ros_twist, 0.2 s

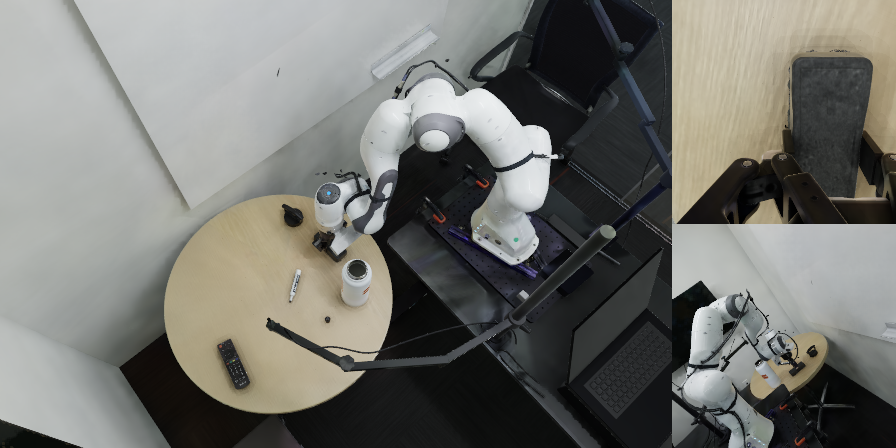R 336 415 23, 0 0 -100, -4 100 0, 48. Camera -226 870 1582, 35 -30 -89, -65 -76 0

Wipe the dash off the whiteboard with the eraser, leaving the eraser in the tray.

twist: {linear: {x: -0.001, y: -0.002, z: 0.002}, angular: {x: 0.02, y: -0.02, z: 0.00}}
gripper: {position: 0.008}
